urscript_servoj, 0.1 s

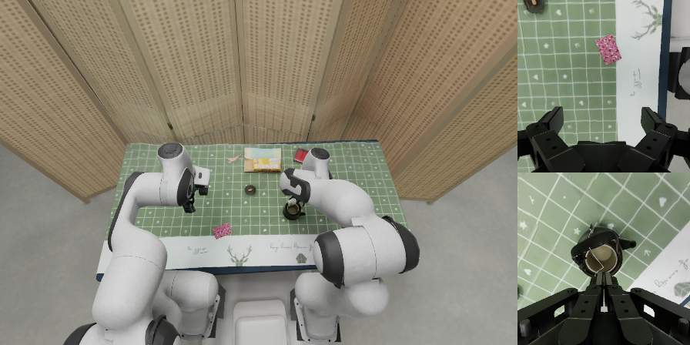R joints -6 -5 14 -148 13 137 5, 407 -175 155, -11 12 -99, -80 -60 2, 2. L joints 0 -41 0 -154 0 112 44, 323 251 317, -2 0 -100, -100 -1 2, 85. Camera -87 -7 1261, 49 1 -87, 3 -100 0
servoj([-0.1026, -0.0876, 0.2392, -2.5839, 0.2299, 2.3940, 0.0956]) # right
rq_move(250) # right
servoj([0.0013, -0.7198, 0.0012, -2.6849, 0.0046, 1.9463, 0.7722]) # left
rq_move(0) # left

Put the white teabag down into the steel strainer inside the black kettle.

servoj([-0.0951, -0.0732, 0.2315, -2.5980, 0.2876, 2.3876, 0.0069]) # right
rq_move(254) # right
